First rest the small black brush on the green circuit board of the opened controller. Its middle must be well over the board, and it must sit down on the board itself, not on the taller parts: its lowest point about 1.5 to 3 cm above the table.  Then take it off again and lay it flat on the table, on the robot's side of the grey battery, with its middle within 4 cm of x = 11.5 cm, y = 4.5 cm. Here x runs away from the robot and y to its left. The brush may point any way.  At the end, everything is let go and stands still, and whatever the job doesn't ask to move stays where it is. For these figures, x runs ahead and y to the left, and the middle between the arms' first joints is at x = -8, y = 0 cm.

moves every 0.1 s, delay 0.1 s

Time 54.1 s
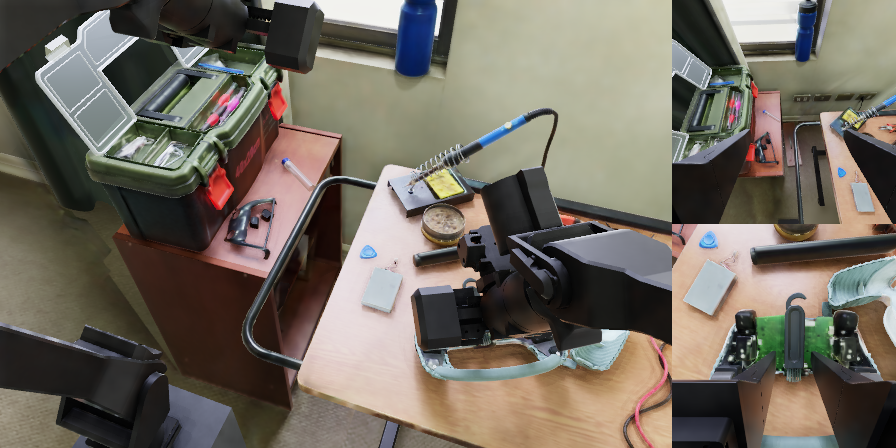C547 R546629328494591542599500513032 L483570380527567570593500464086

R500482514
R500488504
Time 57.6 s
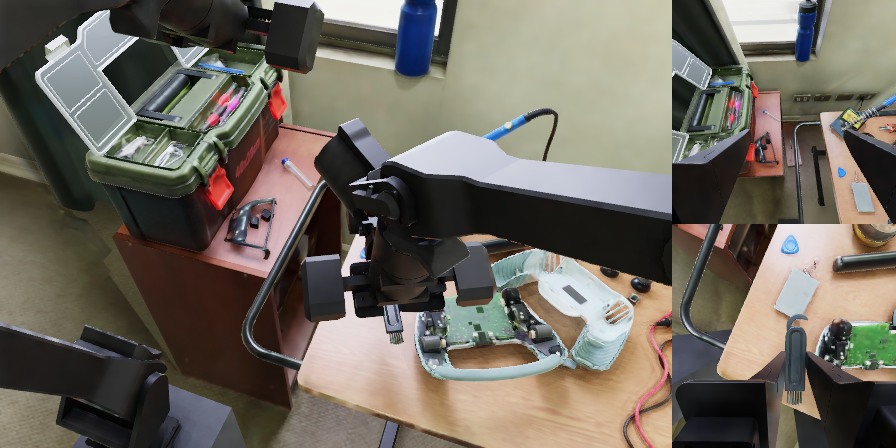C547 R517624327498597524599499512015 L483570380527567570593500464086

R489535498
R495527499
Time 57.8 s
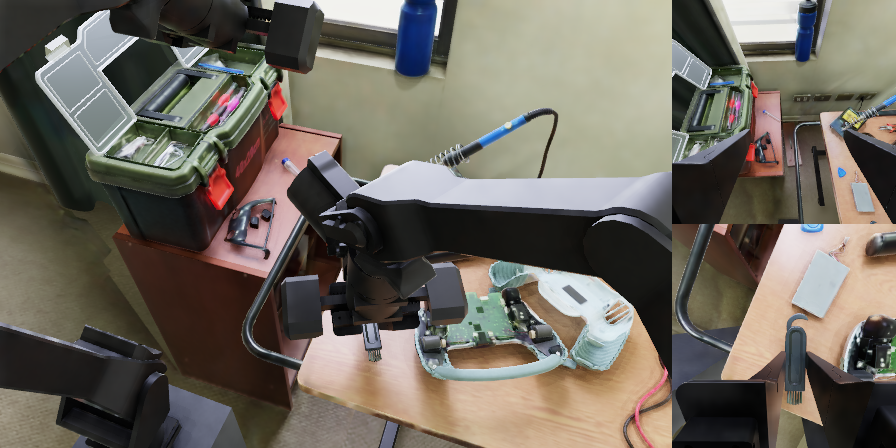C547 R513630327499597522599499512015 L483570380527567570593500464086

R498516501
R500509501
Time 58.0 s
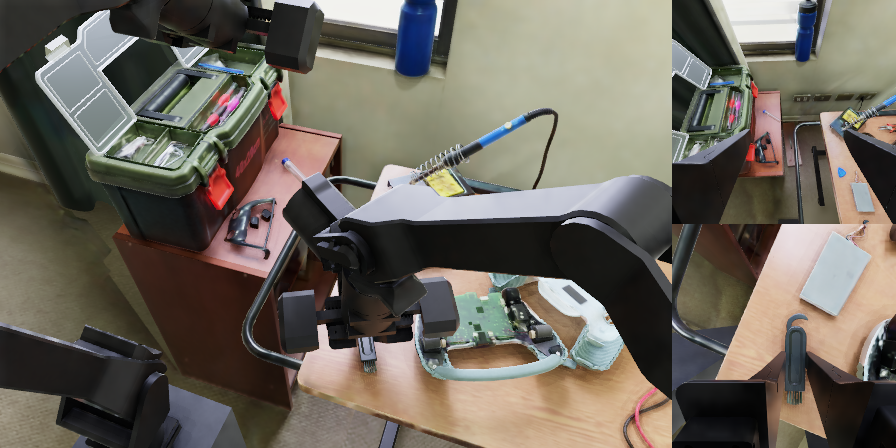C547 R512637326499597522599499513015 L483570380527567570593500464086

R500503500
hold
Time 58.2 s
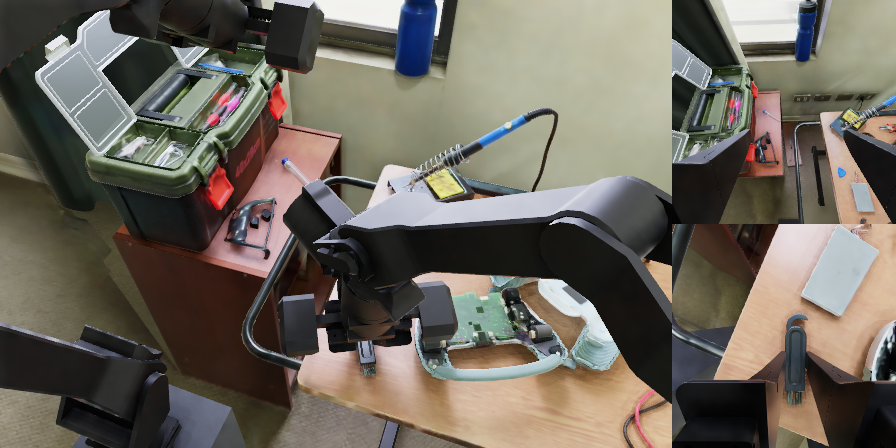C547 R512638326499597522599499512015 L483570380527567570593500464086

hold
hold
